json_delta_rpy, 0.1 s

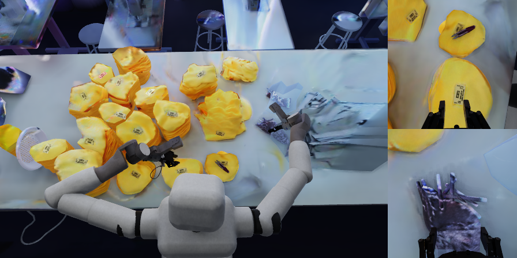R 592 -494 32, 37 12 -92, 51 -86 9, 70. L 320 96 215, 18 -55 -82, -95 -31 0, 29. Camera -110 5 1309, 48 0 -88, -1 -100 -1

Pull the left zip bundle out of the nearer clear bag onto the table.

{"right": {"position": {"x": -0.4, "y": -0.5, "z": -0.3}, "grip": 0.99}, "left": {"grip": 0.43}}
